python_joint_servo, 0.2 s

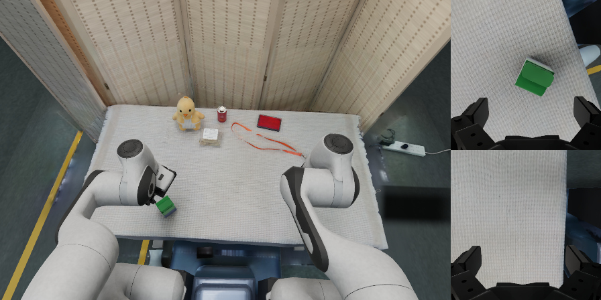R joints 0 -40 1 -153 0 114 46, 334 -246 304, 0 -1 -100, -100 0 0, 85. L joints -1 -37 7 -163 4 126 68, 323 279 232, 0 -3 -100, -94 35 -1, 85. Camera 3 10 1147, 49 3 -87, 7 -100 1
right.servo_j([0.007, -0.691, 0.018, -2.677, -0.003, 1.982, 0.801])
right.gripper.move(0.085)
left.servo_j([-0.015, -0.642, 0.129, -2.838, 0.064, 2.195, 1.188])
left.gripper.move(0.085)

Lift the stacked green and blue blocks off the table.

left.servo_j([-0.046, -0.521, 0.192, -2.890, 0.129, 2.363, 1.398])
